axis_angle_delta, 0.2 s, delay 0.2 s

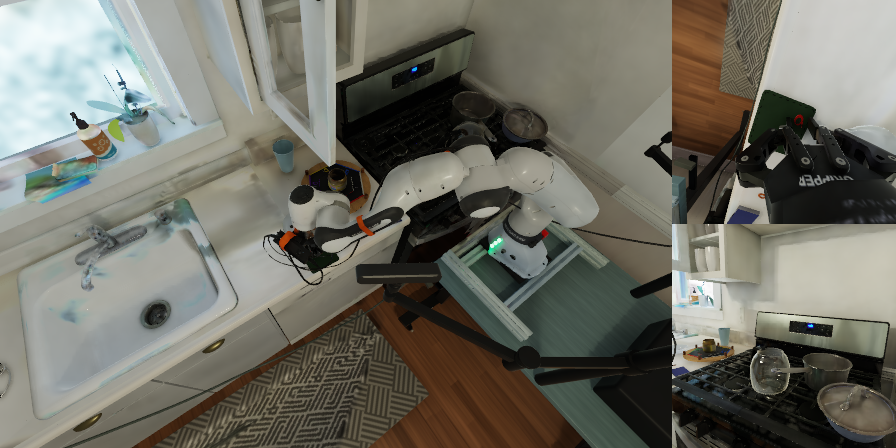R 666 -358 20, 1 1 -100, 33 -94 -1, 35. Camera 867 132 1056, -28 -44 -85, -84 54 0

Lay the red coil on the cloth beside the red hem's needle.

position: 0.1 0.1 -0.6; rotation: -0.15 0.39 -0.91 1.5; gripper: 3.4
